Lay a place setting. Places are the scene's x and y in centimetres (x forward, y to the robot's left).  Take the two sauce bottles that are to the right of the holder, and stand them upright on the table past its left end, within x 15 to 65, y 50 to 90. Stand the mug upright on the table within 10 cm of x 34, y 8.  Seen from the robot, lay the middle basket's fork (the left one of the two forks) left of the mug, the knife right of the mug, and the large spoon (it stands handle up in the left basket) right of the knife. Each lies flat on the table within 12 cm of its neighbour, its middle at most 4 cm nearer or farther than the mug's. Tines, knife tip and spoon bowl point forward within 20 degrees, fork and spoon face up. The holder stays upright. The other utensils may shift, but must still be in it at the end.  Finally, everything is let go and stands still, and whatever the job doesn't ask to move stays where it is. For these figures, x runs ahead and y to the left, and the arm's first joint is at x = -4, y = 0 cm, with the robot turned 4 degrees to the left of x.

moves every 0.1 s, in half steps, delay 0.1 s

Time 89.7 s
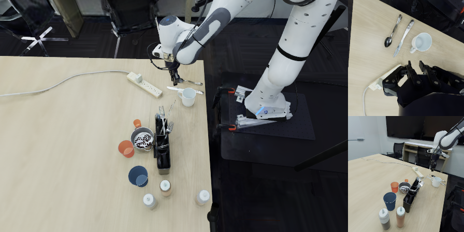C561 R504709415503600492539491408036e593571403

R507452427490462529500
R506456424490462529500
R507462420488462528500
R504470420488462528500
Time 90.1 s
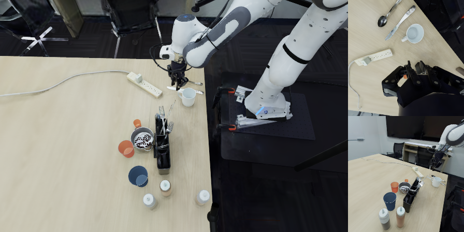C561 R504699399486598483565496424036e606567394

R500476423490462529500
R499484420490462529504
R499490417490462529500
R496498418489462530505
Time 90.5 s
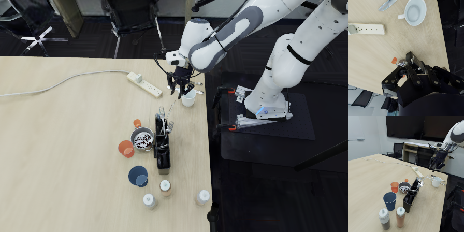C561 R504695381474592470585506447040e613567391

R494504417489462530500
R492512418490464529500
R489514421491466527500
R490510440492474521500
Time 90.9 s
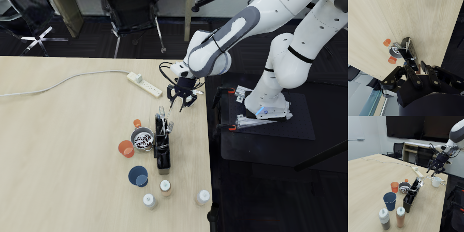C561 R503697363467583455593522472042e610567391

R493506458493482515500
R494502482498490508500
R496500495
hold
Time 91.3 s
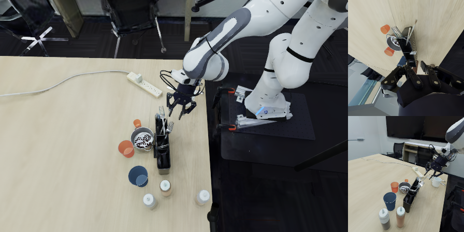C561 R502698358466579450594527479042e605568391

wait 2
R494524494
R488546486
R481560477
R478552475
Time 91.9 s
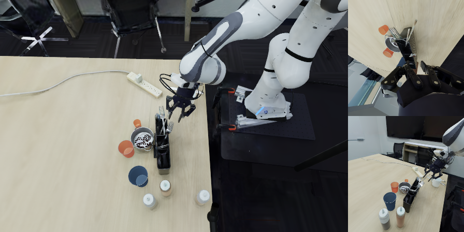C561 R501706356466580450594527479042e598569391

R479540473
R481540474
R481538477
R482534480
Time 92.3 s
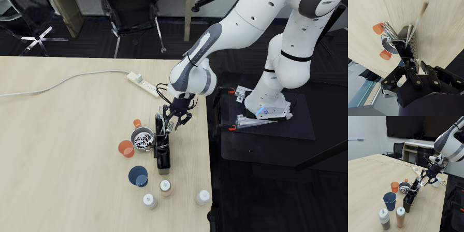C561 R497714350466579450594527479042e587573390

R489516487502502501460
R496502495502502501460
R501496498500500500461
R500498500497500501471
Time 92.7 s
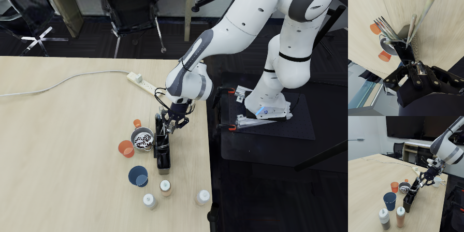C561 R496716349465580451594528479026e582575390

R500498500498500499473
R500498500500500500473
R501498498500500500473
hold
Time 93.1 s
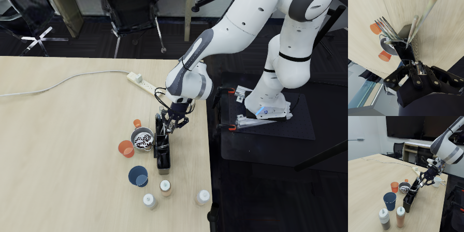C561 R496716349465580450594528479026e583575390

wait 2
R500486507
R502474515
R503452530
R505442538
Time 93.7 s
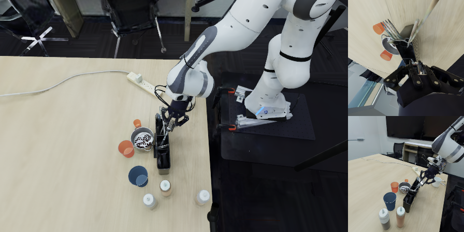C561 R496711352465579450594528478026e588572391

R504432544
R505432545
R505432545
R506432544
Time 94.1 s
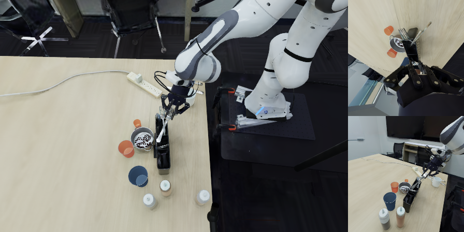C561 R496695362465579450593528478026e604568392

R507440539
R505450534
R503478518
R500496504
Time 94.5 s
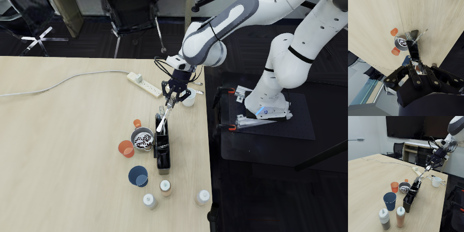C561 R497686368465579450594528478026e613567393

R499504497
hold
hold
hold
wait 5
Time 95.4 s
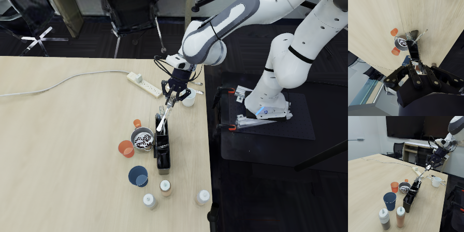C561 R497686367465579450594528478026e614567392

hold
R514498508503510490490
R528494515507520481490
R546488521510528471490
R552484522511534467490
R549490527512534465490
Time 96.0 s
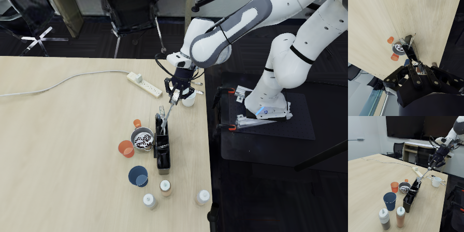C561 R504685371472588461591511460026e620567390

R543492529514534466490
R536498529512536465490
R529498529512536465490
R520500529512534465490
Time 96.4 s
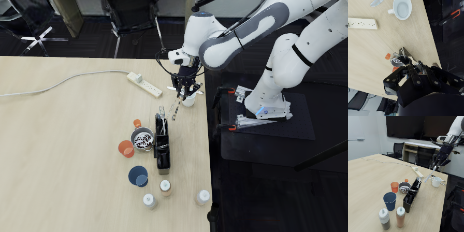C561 R512684377487596474578494437026e625567386

R515502530512534465490
R508508529512534465490
R505510531512536465490
R497514528512536465490
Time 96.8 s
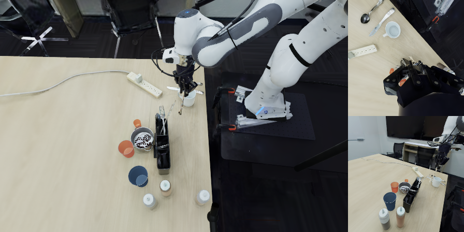C561 R514686383506598483555483418026e616567387

R492514528510534464490
R484518530510534464490
R479518531510534464490
R473520528511534467490
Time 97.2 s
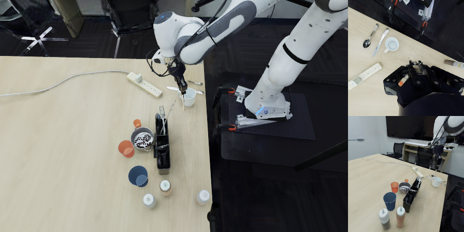C561 R511690389527595486526479406026e599569396

R472520527511534467490
R468520530512534465490
R466520529510534464490
R465522528510534464490
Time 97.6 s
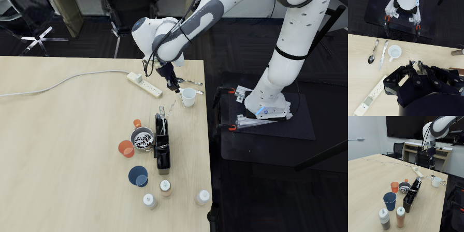C561 R505695395546587484495485401026e579578407

R467522527509534466490
R471532525507532462490
R475542522506528459490
R491572506498516457490
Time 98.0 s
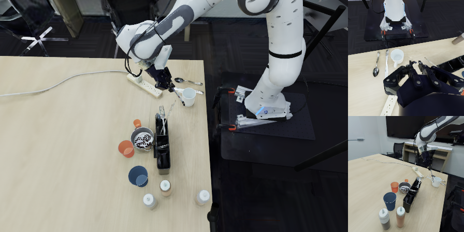C561 R500703401564573475467497405026e560595416

R507588492494508456490
R520592482490500463490
R518584483487496471490
R512566488492496483490
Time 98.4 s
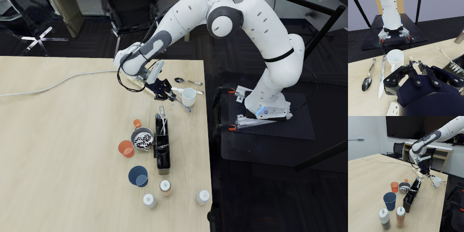C561 R504724398581551471466501406026e545618419

R505558496495498490490
R500552500
R497558501
R496554500
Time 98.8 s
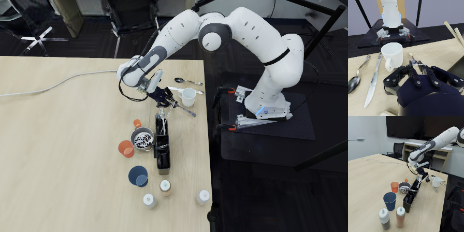C561 R505737398584546470466501406026e541632418

R497544498
R496528500
R497522501
R497512501499500502520
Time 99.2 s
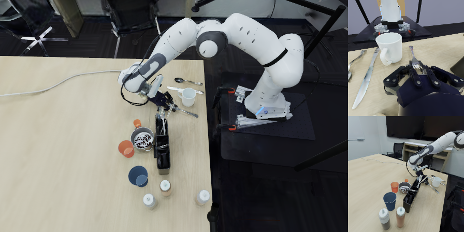C561 R505744397584546471466501406026e540638417

R497502501499500502520
R497496501497500501520
R498494499497500501512
R498494499
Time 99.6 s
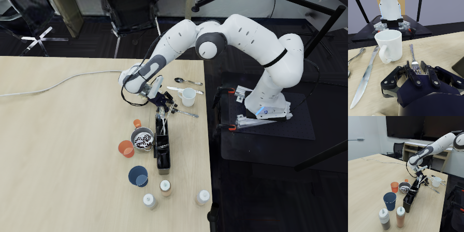C561 R505745398583547471467501406046e539639417

R499496497
R499496497
hold
hold
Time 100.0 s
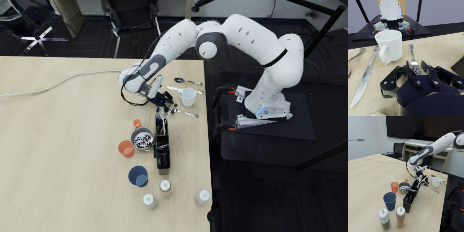C561 R505745397583547470466500406046e540638417

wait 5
R480476509
R460452520502500504500
R449426537508498521500
R460420546515498537500
R482420550518498548500
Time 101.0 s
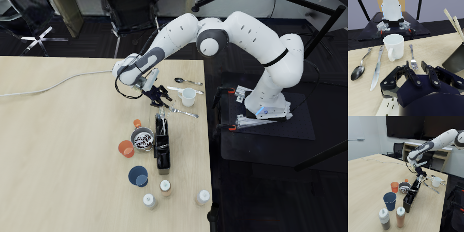C561 R495732404575560474467500406046e544627418

R493428550516498547500
R500458535513498536500
R496474521511498525500
R495494509504498512500
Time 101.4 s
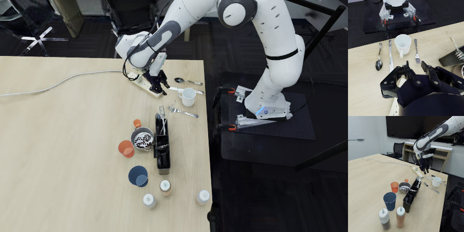C561 R493719412556581481468500405046e555601418

R500500504
R499506502
R497504501
R496500500
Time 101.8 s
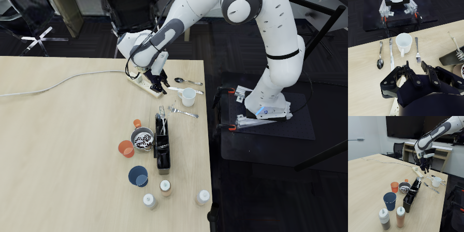C561 R493719412555582482468500405046e557598418

hold
hold
hold
hold
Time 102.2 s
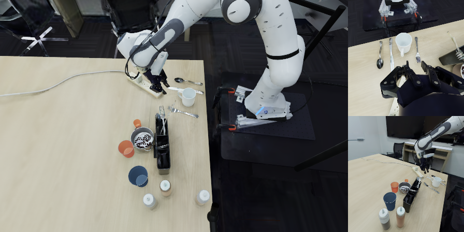C561 R493719412555582482468500405046e557598418

hold
hold
hold
hold
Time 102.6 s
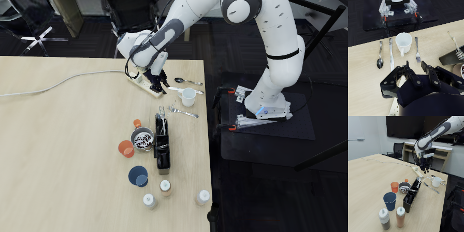C561 R493719412555582482468500405046e556598418

hold
hold
hold
hold
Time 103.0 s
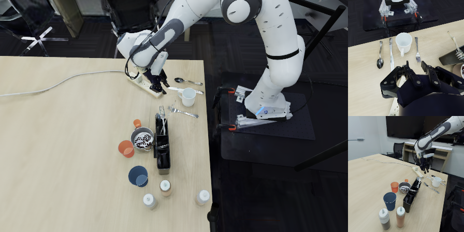C561 R493719412555582482468500405046e556598418

hold
hold
hold
hold
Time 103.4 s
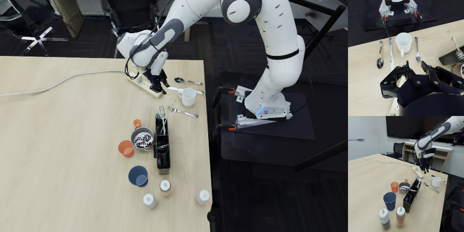C561 R493719412555582482468500405046e556598418

done
